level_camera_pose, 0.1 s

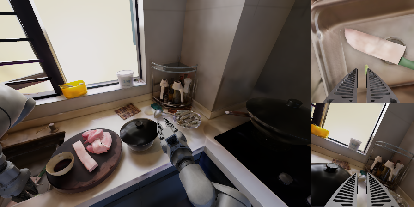R 33 415 464, -27 10 96, 87 -40 29, 25. L -583 696 253, 2 100 0, -26 1 97, 25. Base. Camera 582, 0 55 84, 100 0 0
R508604366473510596587460529025 L354674313502600500474501597025 B500500500

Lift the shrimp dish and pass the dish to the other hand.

R522603370475508597577441524017 L354674314502600500474500597028
